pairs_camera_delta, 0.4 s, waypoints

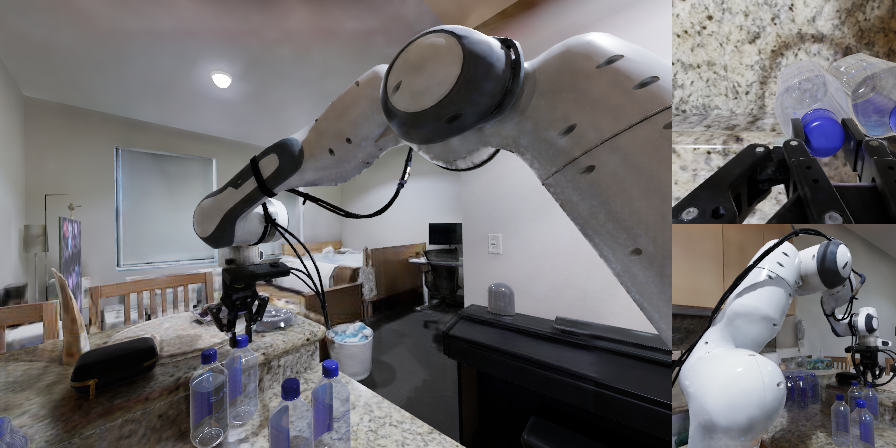R -217 264 579, 3 100 -1, -74 1 -67, 32. Camera 435, -2 -100 1

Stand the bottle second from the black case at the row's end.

position x=+36 y=-18 z=-49 rotation rx=+0.3 ry=+0.3 rz=+0.3 grip=-1
